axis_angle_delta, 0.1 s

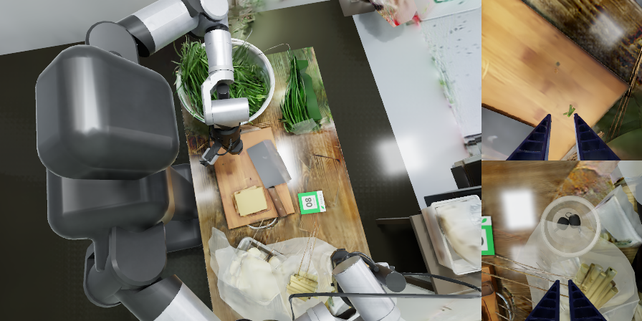R 463 -368 217, 21 -2 -98, -6 -100 0, 11. L 216 87 96, -8 -12 -99, -66 75 -4, 25. Camera 212 -190 1057, 5 23 -97, 98 -19 0

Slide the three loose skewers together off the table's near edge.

right gripper: 1.0
left position: -1.8 -0.3 -1.3; rotation: 0.46 -0.27 -0.85 5.8; gripper: 2.4
